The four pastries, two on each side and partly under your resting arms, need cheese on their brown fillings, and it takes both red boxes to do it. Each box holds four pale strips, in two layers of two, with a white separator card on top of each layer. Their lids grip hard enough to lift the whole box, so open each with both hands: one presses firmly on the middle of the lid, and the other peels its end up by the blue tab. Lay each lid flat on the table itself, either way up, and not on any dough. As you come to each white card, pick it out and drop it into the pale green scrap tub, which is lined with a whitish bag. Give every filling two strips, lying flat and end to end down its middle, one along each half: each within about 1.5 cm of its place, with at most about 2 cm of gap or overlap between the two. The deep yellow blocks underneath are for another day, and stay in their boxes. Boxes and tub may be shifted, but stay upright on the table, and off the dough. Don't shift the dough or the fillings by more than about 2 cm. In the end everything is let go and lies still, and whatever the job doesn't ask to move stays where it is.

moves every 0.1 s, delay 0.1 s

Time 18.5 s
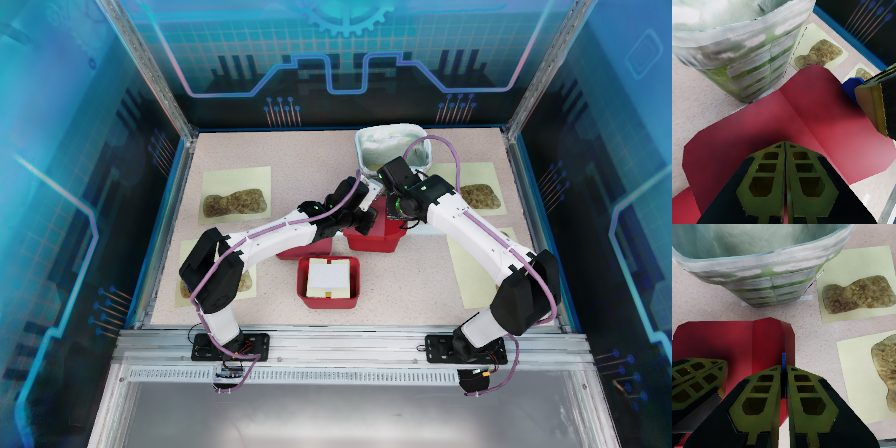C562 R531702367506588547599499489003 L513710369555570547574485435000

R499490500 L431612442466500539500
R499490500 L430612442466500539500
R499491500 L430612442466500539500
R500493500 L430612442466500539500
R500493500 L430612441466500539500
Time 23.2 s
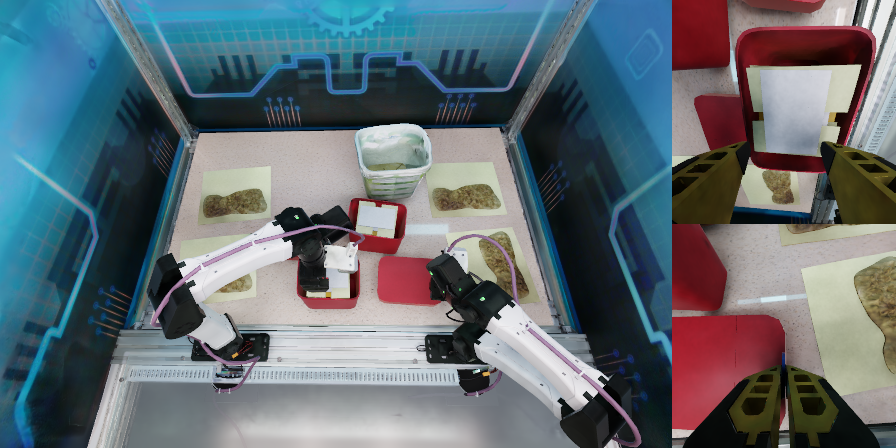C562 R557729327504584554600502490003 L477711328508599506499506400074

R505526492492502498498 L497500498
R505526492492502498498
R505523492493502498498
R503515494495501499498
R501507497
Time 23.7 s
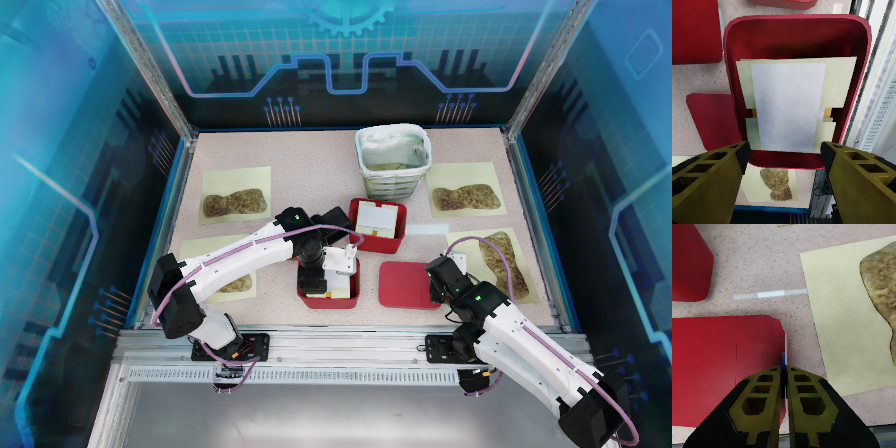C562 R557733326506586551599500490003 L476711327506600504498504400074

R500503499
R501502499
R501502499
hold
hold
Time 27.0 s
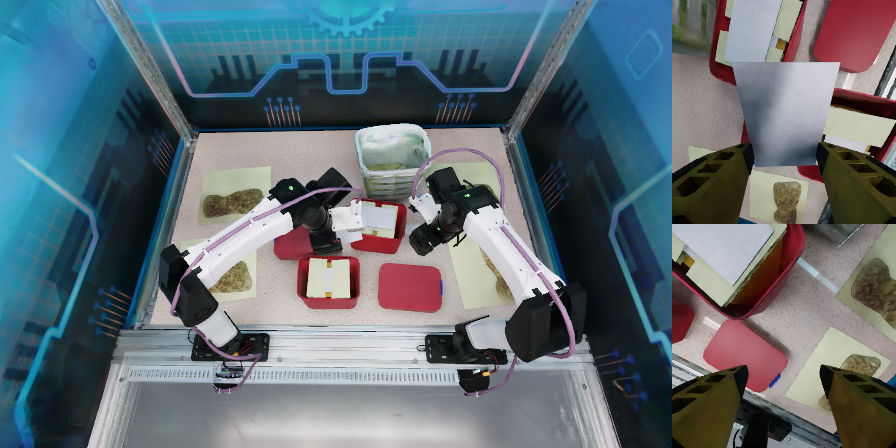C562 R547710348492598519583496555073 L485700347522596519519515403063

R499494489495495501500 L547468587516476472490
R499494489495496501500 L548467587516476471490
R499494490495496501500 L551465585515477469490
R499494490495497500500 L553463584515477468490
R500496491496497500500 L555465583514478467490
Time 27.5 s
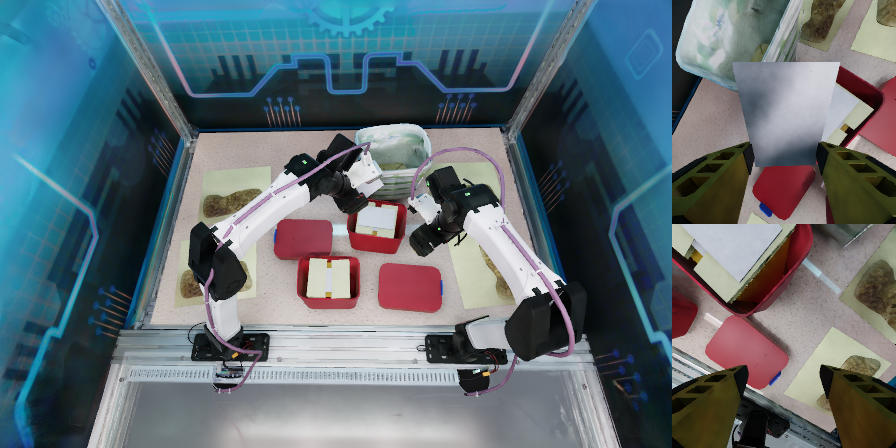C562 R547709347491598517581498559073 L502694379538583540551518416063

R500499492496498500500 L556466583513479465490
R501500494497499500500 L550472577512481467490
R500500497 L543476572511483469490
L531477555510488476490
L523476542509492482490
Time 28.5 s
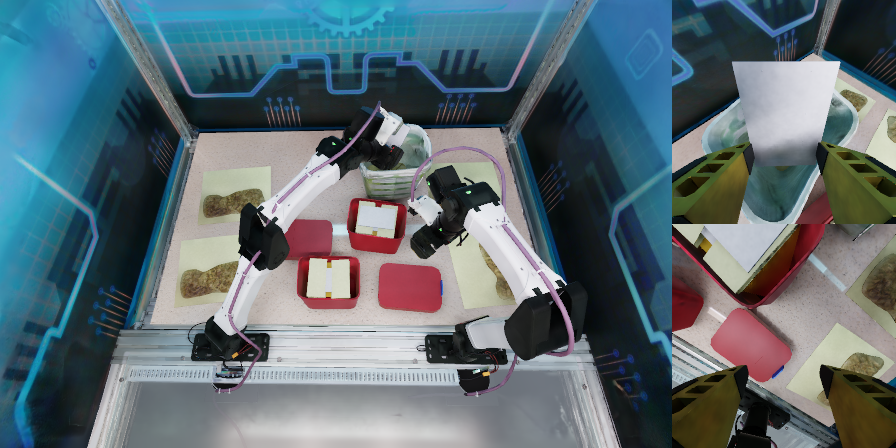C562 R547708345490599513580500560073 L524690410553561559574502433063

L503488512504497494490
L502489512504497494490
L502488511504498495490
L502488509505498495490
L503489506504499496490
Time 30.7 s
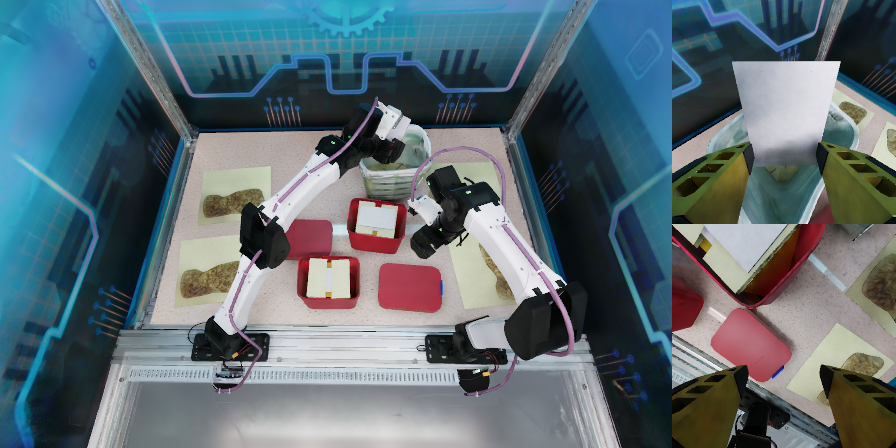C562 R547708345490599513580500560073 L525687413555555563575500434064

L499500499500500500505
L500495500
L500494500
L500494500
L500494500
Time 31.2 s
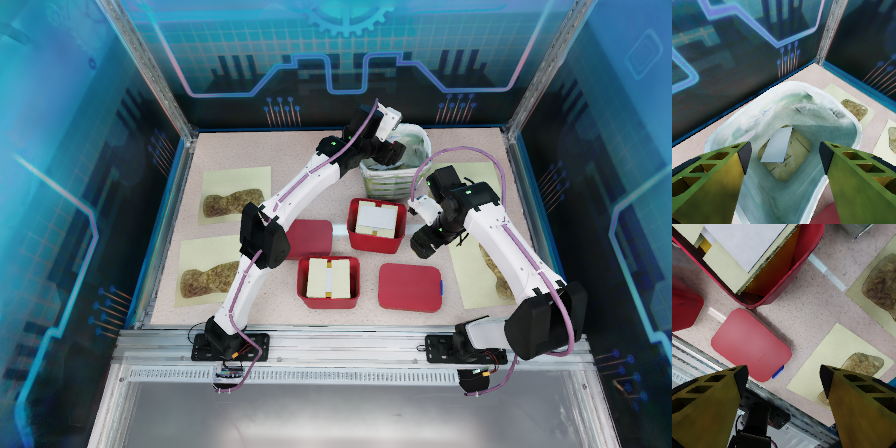C562 R547708345490599513580500560073 L525689413554556562575500434071

L500494500
L500494500
L496495496
L492496491
L477499473494497500485
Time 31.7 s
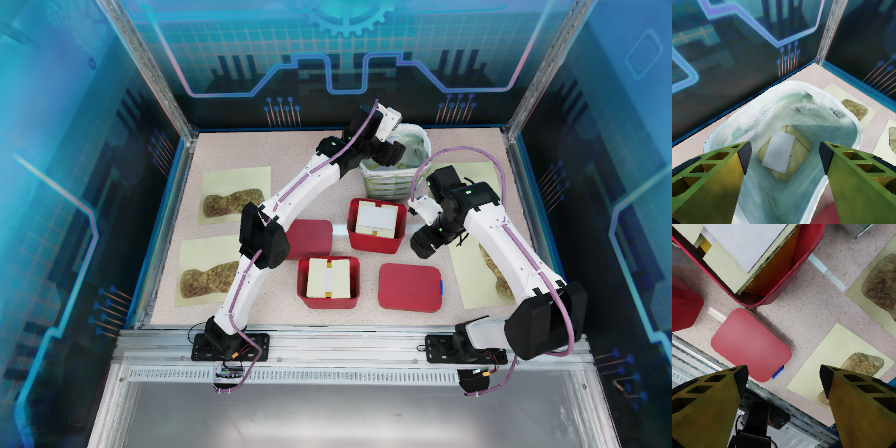C562 R547708345490599513580500560073 L525689413554556562575500434071

L464495460488495500485
L453491447482491499492
L448492439477487499500
L446505431472484501500
L448519425468483503500
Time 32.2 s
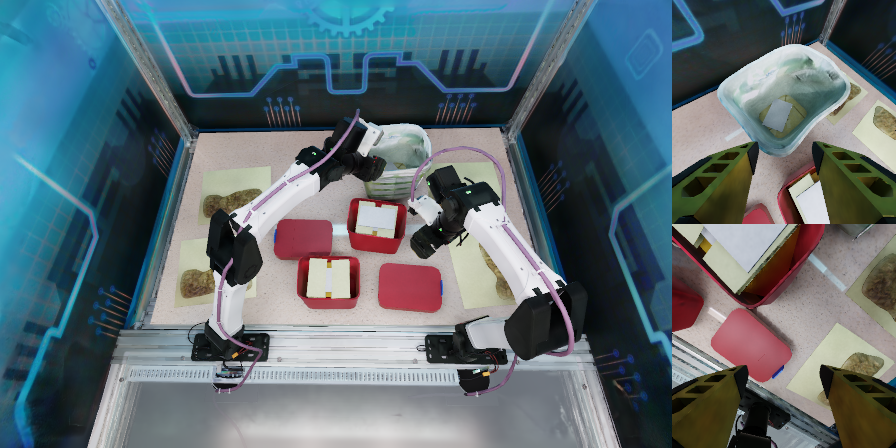C562 R547708345490599513580500560073 L510689396549567556580492440056

L456530418465482506500
L462533412465481508500
R489498509500495499500 L472533405465481509500
R478497517500490498500 L474532402466479511500
R460495531500473494500 L474530404468477513500
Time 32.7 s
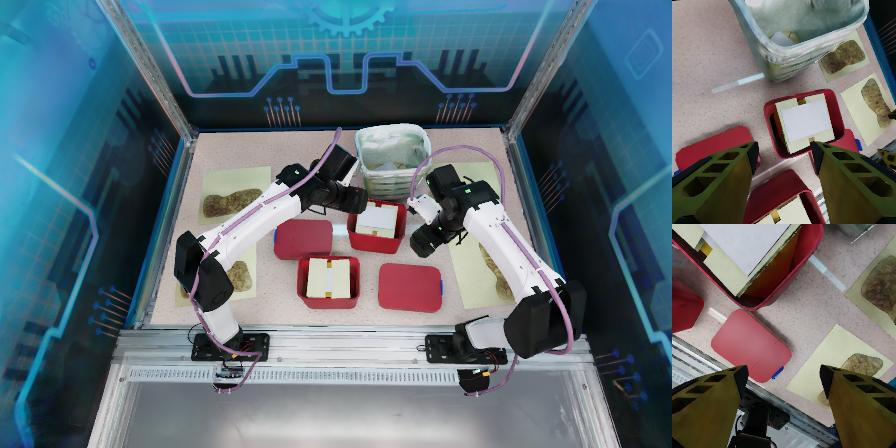C562 R546708347490599513579500561073 L498695366537585536589478461056

R449495538500457491500 L473530405469475515500
R447496540501449489500 L472529413472475517500
R453498535500447488500 L471527422475475517500
R469503521498456489500 L472524440481479516500
R480507513497465490500 L473521453485482514500
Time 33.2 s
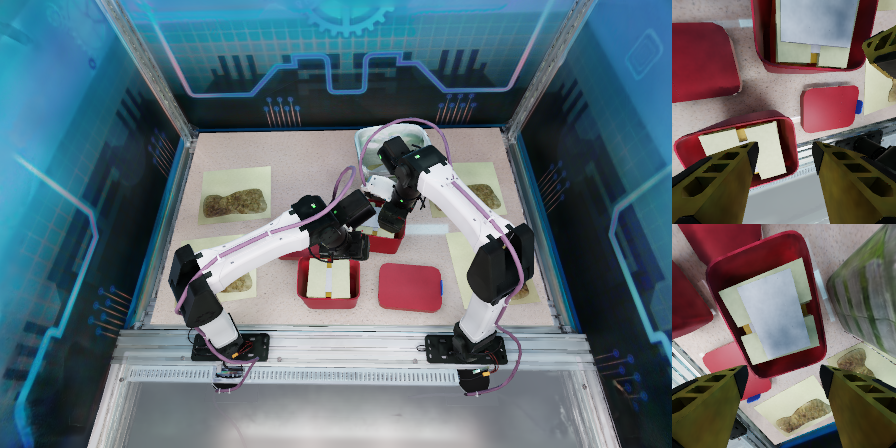C562 R525705364491599512546494588073 L496703336524596515596479483056

R494513500495477491500 L477518470489487512500
R501515495494486493500 L480517481491490512500
R503514492494491494500 L482515487492493511500
R503512492494494495500 L483515488493496511500
R503510493495495495500 L483515488493497511500
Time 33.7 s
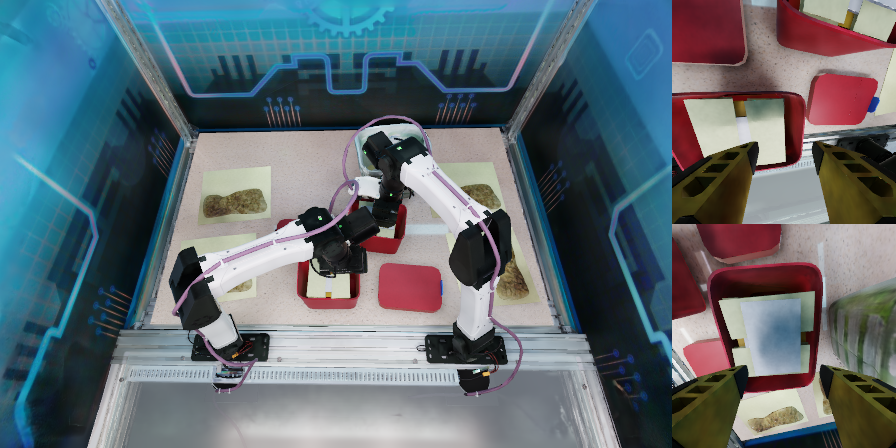C562 R519708369494599508522493597073 L494707328517598509599483498056

R503507493496495496500 L483515488493497511500
R503505493497496497500 L483515489493497511500
R503504493497496497500 L483515488493498511500
R503504493497496497500 L483515488493498511500
R502504493497496497500 L483515489493498511500
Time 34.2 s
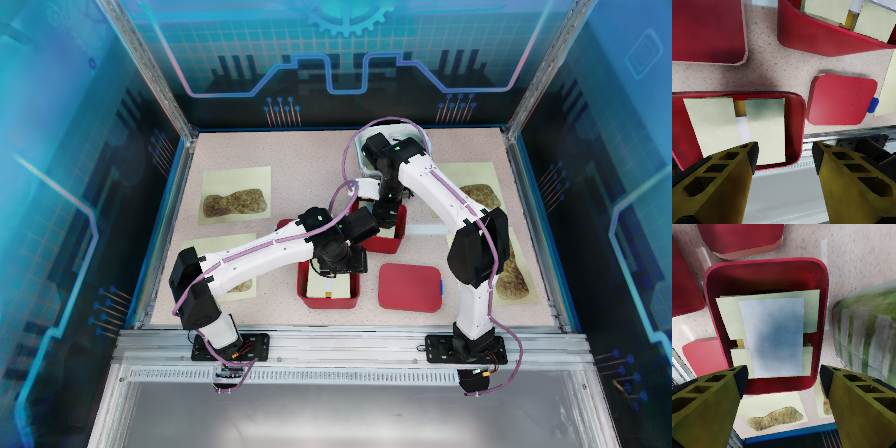C562 R519710369495600507520494598073 L494707327517598509599483499056

R502504494497497497500 L485513490494498510500
R502503495498498498500 L488509492495499508500
R501503497 L491504494497499505500
R501502498 L495501496498500503500
R501502499 L497500498
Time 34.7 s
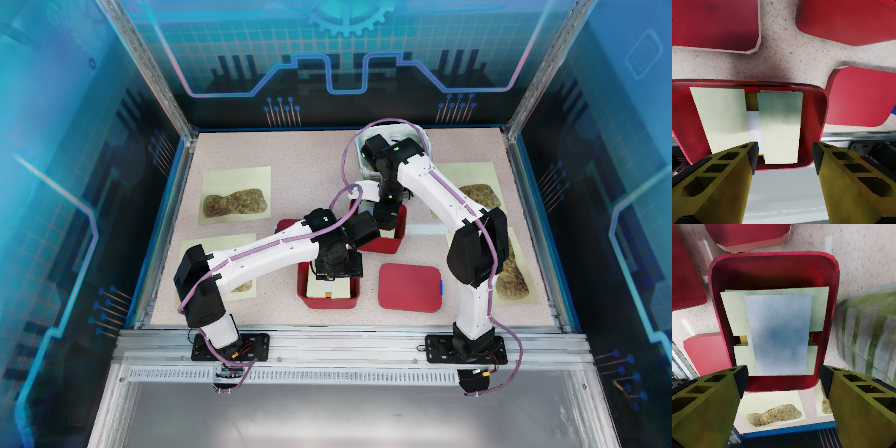C562 R520710368497600505517496598073 L490711325508600503600492501056

R500502499
R500502499
R500502499
R501502499
R501502499 L502499501
R501502499
hold
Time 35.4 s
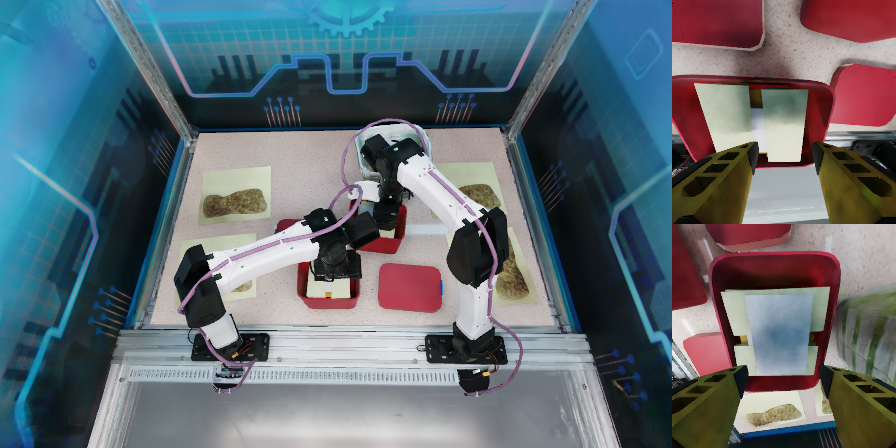C562 R520710368497600505517496598073 L489711325507600503600493501056

L502499501
L501498501
L501498501
L502498501
L502499501
L502498501
L501499501
R498505500498499499500 L502505501500500501500
R496511499497499498500 L502511501499500503500
R496516499496499497500 L502516501498500505500
R496516499496499497500 L502517501498500505500
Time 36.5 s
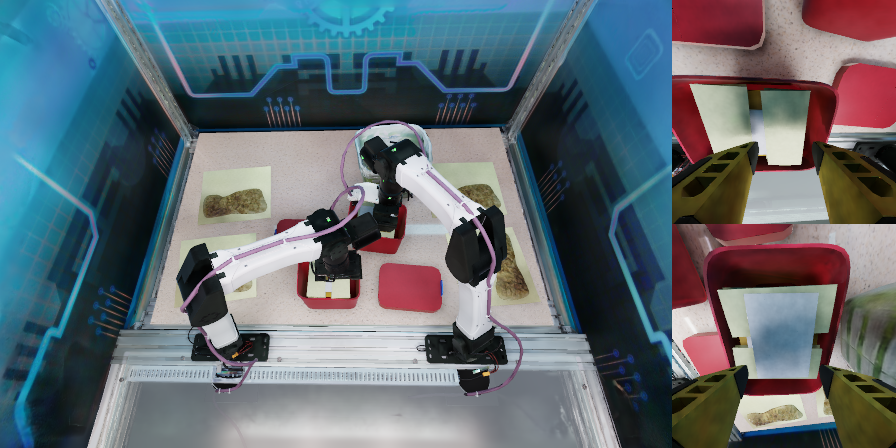C562 R520713367499600502517498599073 L489713325504600501600496501056

R497514499496499498500 L501514501498500504500
R499512500497499498500 L501511501499500503500
R499511500497499498500 L501509501499500502500
R499512500497500498500 L501510501499500503500
R499513500496500498500 L501510501499500503500
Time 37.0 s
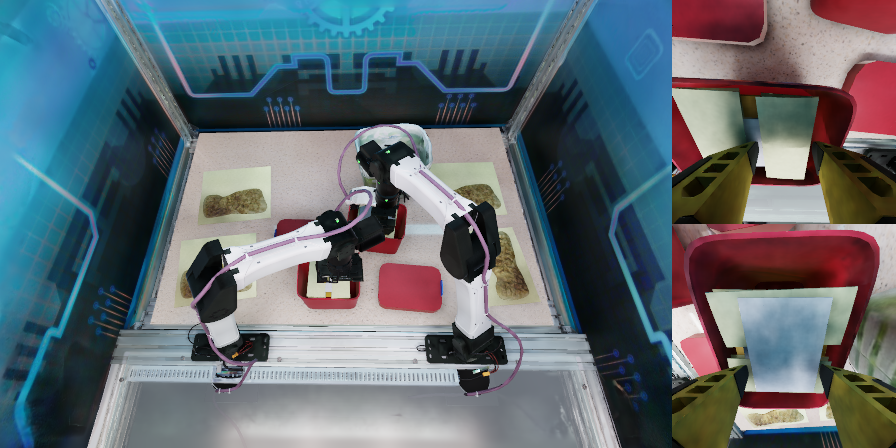C562 R519716367501600499516501599073 L489717325499600499600501501056

R499514500496500498500 L501511501
R499514500496500498481 L501509501500500502478
R499514500496500498481 L501508501500500501478
R499514500496500497488 L503508501500500500488
R499514499496500498492 L502508501500500500492
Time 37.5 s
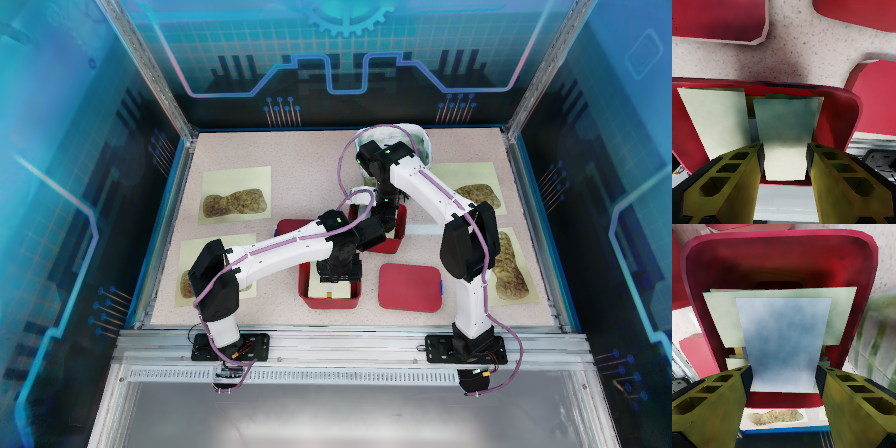C562 R519716367501600499516501599063 L489717324498600499600502501042

R499501499500500500492 L501499501501500498493
R499488499503500502492 L501490501503500495493
R500474498507500504490 L501475501505500490490
R500459497511500507490 L500460500508500485490
R502449504513504507490 L485461511508505487504
R503444512514508508490 L470469521506510491500
R505443526515517508490 L451487535504518497500
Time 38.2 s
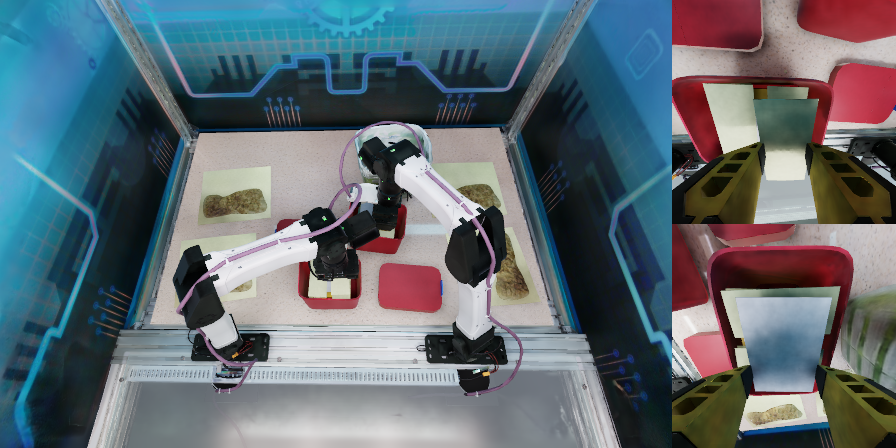C562 R519710367498600504517496599063 L488708325509600504600491499041

R508443535516525510490 L436501543503524503500
R514447544516531511490 L430507543502531505490
R516456548514534512490 L431505541503536504490
R516470553512534513490 L433505540503539503490
R514479556512533514490 L434507539503540502490
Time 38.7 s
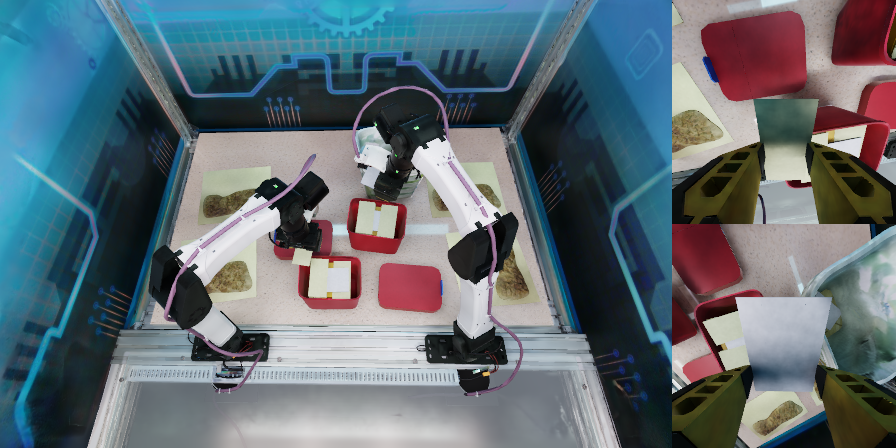C562 R522691382490596525545482587063 L464709346507600505597494477041

R513485559513533515490 L436511540503541502490
R511485564515532517490 L438517541502541503490
R507485565517530519490 L441523544501541503490
R505486565519527519490 L443525549502541503490
R502487554516519515490 L444520555505541501490
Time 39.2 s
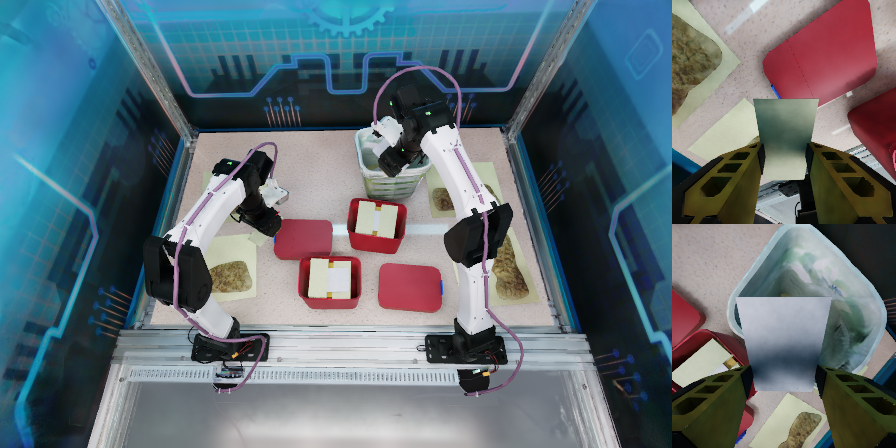C562 R529692399490593536576484563063 L437715362503600500581497442041

R499487547514512512490 L443515558507540501490
R497487537512507508490 L442515558507540501490
R496485530511504507490 L440517556506539502490
R496481523510503506490 L439519555505539503490
R496479521511502506490 L438521553504538504490
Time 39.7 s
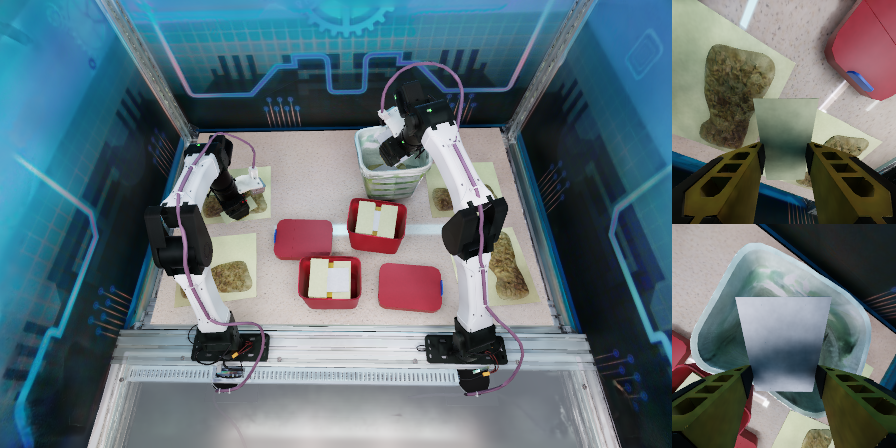C562 R530694408489590542584486553063 L413723383503600501551499414041

R497481518510502506490 L443521546503535504490
R498484516508502505490 L449522538502532504490
R498484516508502505490 L462521525500526504490
R498484516508502505490 L472520515499520503504
R498486514508502505490 L484517505497513502500
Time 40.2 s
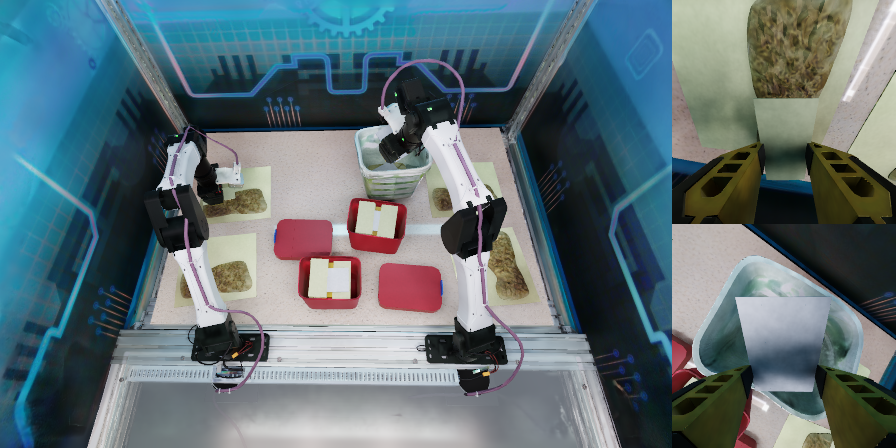C562 R530692410488589544584485552063 L394733400501600504518504402041

R497490511506501504490 L490515500497508501500
R496493507504500503490 L492511497497504501500
R497496502 L493509497497502501500
R498497500 L493507497
R499498500 L493506497
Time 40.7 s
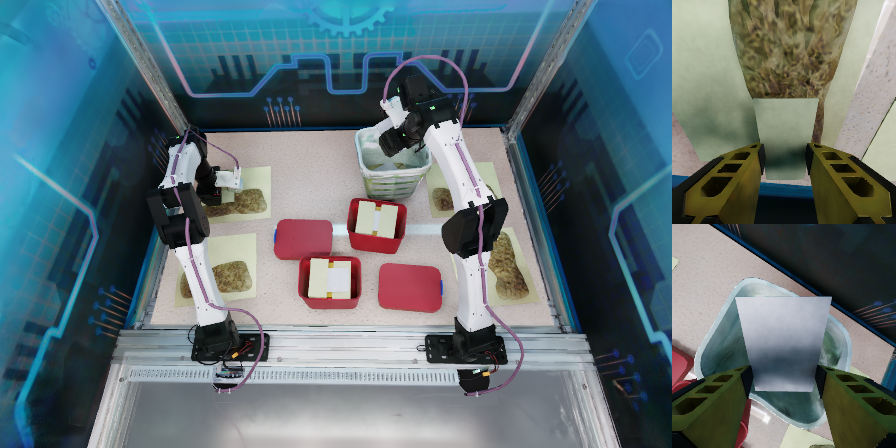C562 R530690414486586550586485550063 L393737401501600501510501400041

R500498499 L493504497
R500499499 L492503498
R500498499 L493502498499500501490
R500498499 L493503498
L493502497499500501504
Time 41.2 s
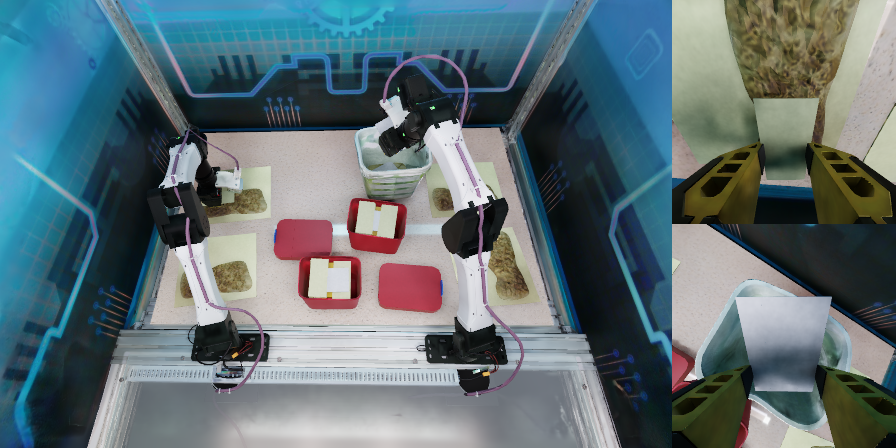C562 R529690414485586550586486550063 L393738401501600501509501400041

L495502498
R501501498 L497502498499500500490
R501502498
R501502498
R501502498
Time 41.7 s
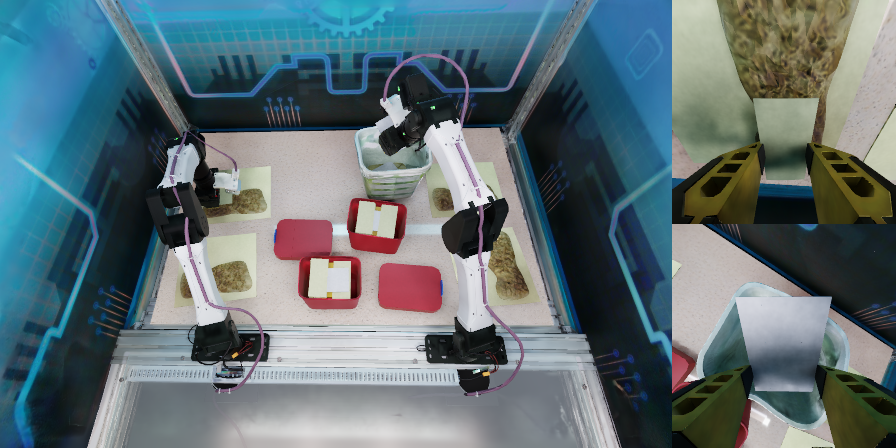C562 R529689414485585551586485550063 L391739401500600500509500400041

R501502498
R501502498 L501499500500500500504
R500502498 L501499500500500500490
R500502498 L501499500500500500493
R501502498 L501499500500500500493
R501502498 L501499500500500500493
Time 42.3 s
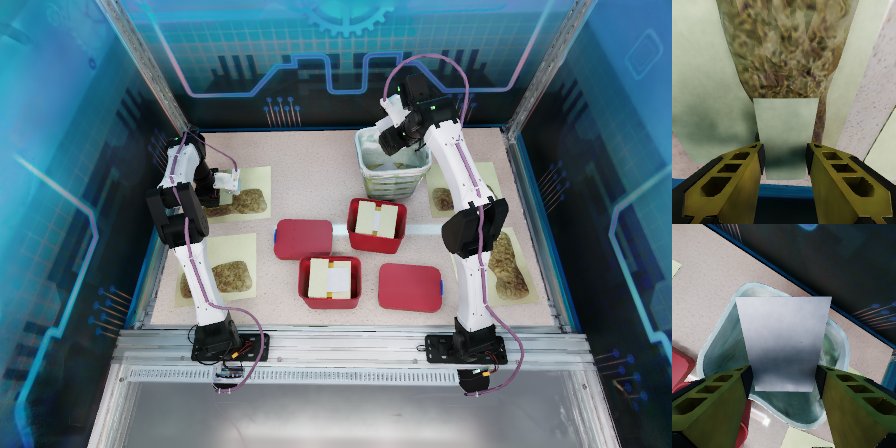C562 R529689414485585551586485550063 L391739401500600500509500400041

R501502498
R500502498
R501502498
R501501499
hold
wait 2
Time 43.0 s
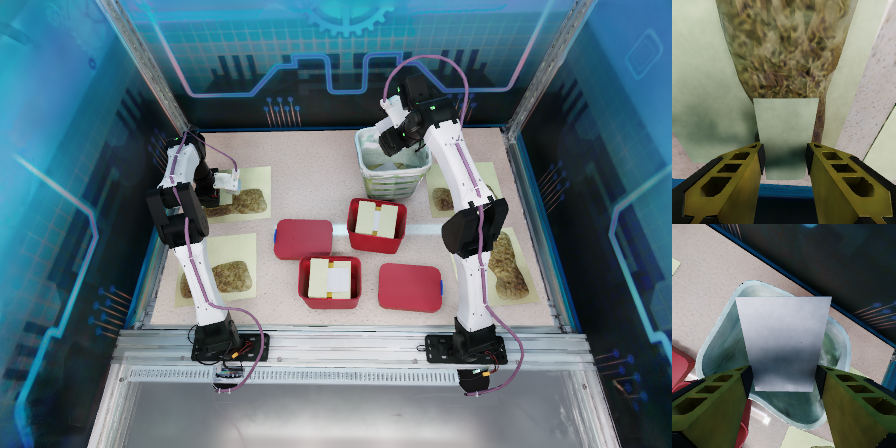C562 R529690414485585550586486550063 L391739401500600500509500400041

R500499499500500500514 L501501500
R500499500500500500509 L501502500
R500499500500500500506 L500503499499500500490
L500504499
R498499495 L500504499499500500514
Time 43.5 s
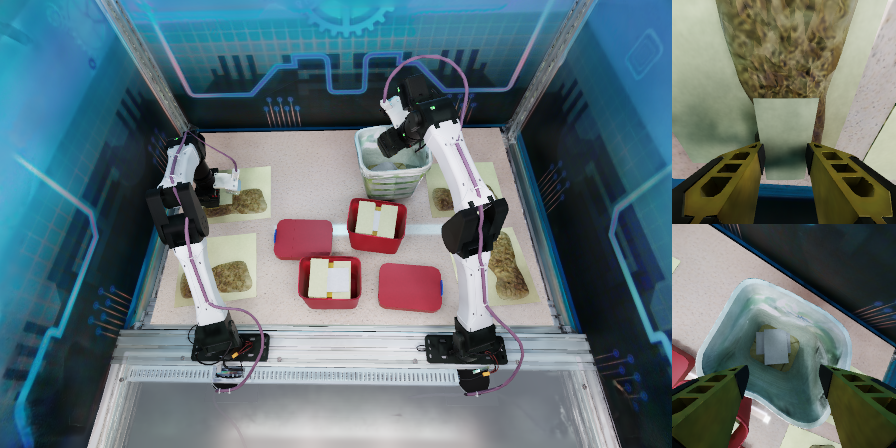C562 R530690413486586549585486550072 L391739401500600500509500400041

R495499491 L500504499499500500513
R490499477497505502500 L500504499499500500509
R484490468496510505500 L500504499
R477483458494516507484 L500495501501500500500
R476485450490520507484 L499485502504500501500
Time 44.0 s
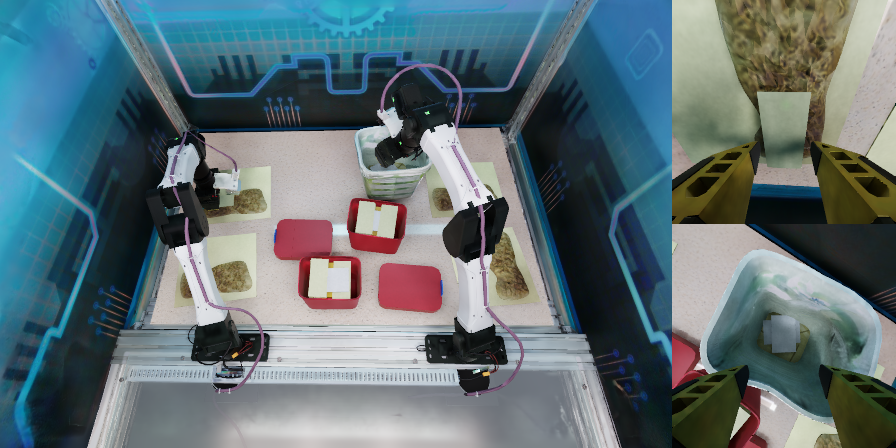C562 R527694406486590542587491548068 L391739401500600500509500400053

R480496445486524506491 L499471505507500502500
R483507443483526504500 L499458506511500502500
R485515444481527503500 L510450495510496502500
R485517446482528502500 L522444484510492501500
R485519448483529501500 L539450466507483499506
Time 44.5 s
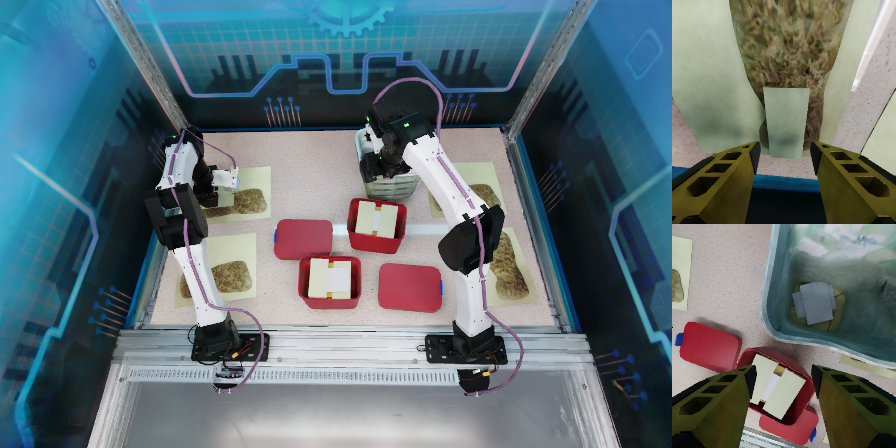C562 R516695389487595529595504530056 L391735401499600502510503400053

R485520448483529500500 L554461455505475496506
R486518454485527500500 L561470450504469495500
R489517459487526499500 L561473452505465494500
R493513468490521499500 L559474455506463494500
R496510474493516500500 L559476456507462493500
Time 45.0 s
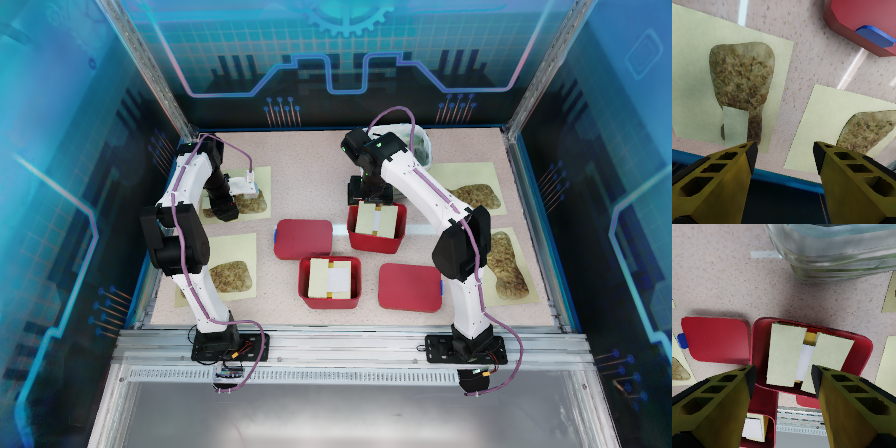C562 R507706372494599511600506498056 L412721380500600502536502407059

R499507483495510499500 L561477454506461492500
R500507489496507499500 L561479453505460492500
R499503495498504499500 L562480451504459491500
R499505495498503499500 L561483447502459491500
R499505495498502499500 L560485443500458490500
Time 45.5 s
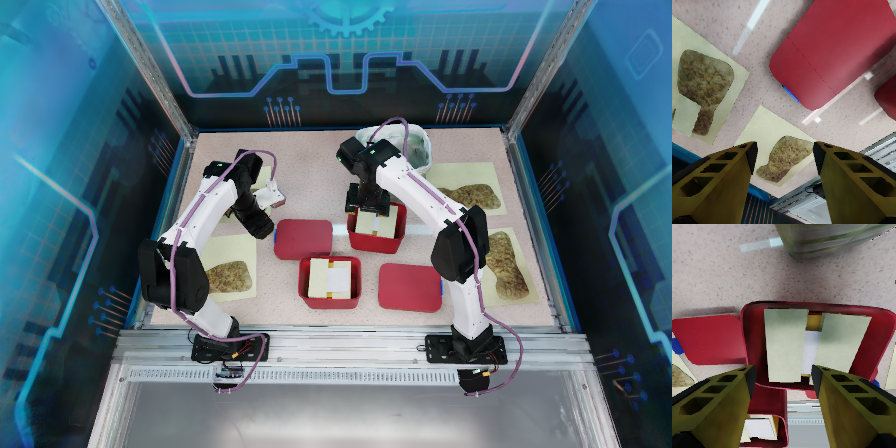C562 R507710368496600506599505487056 L436713361502600507568503427059

R499505495 L558486443499457490500
R499505495 L557487443498457490500
R499505495 L557488443497456490500
R499505495 L551491448497459491500
R499504496 L544493453497461492500
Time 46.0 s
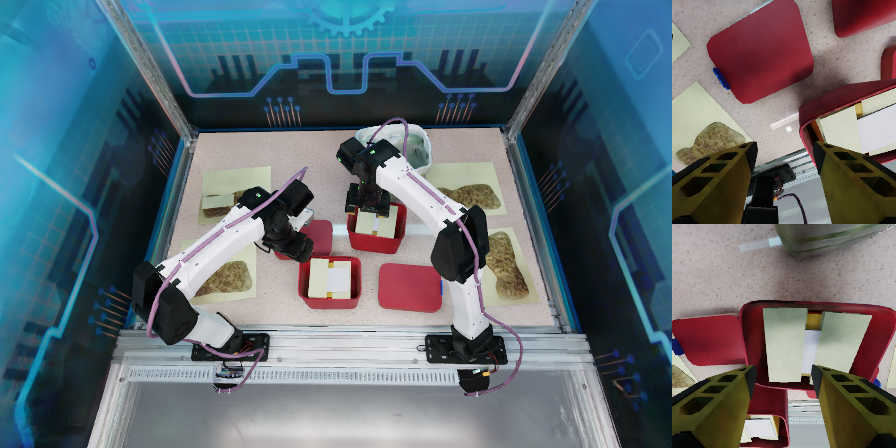C562 R507710367496600506599505486056 L459709341507599508589497455059

R499503497 L532495466498467493500
R500502498 L525497475499472493500
L514501488500480496500
L509505496500486498500
L505507502500491500500
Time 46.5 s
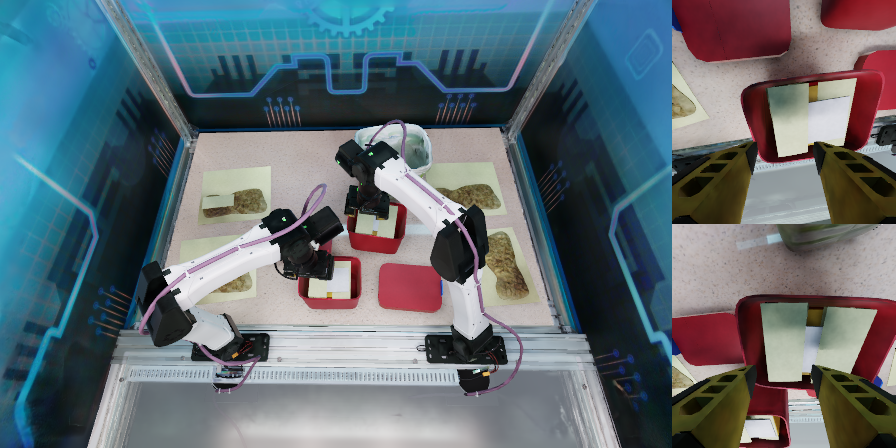C562 R507711366497600505599504485056 L473708325509600505599492487059

L505508503500495500500
L504505503501497499500
L504501503502498498500
L504500503502498497500
L504500503502498497500
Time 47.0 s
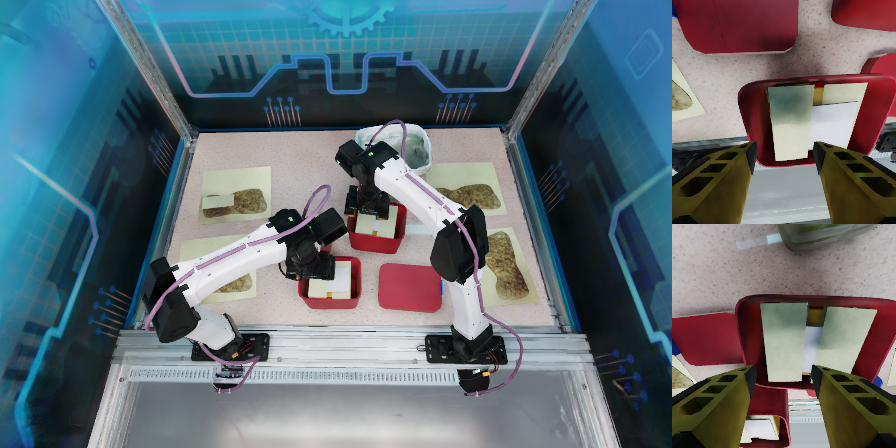C562 R507711366497600505599504485056 L473711325506600503599495491059

L504500503502498497500
L504500503503498497500
L504500503502499497500
L503500502502499498500
hold
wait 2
